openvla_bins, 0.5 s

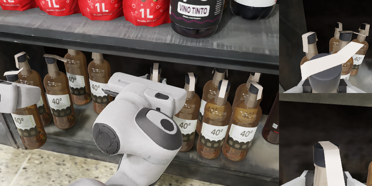R 43 -35 795, 39 -44 81, 92 26 -30, 29. L -327 -18 767, 22 -14 97, 97 17 -20, 29. Camera 719, 0 -76 -65

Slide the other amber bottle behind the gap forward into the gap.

136 133 127 128 131 131 0 128 128 128 128 128 128 0
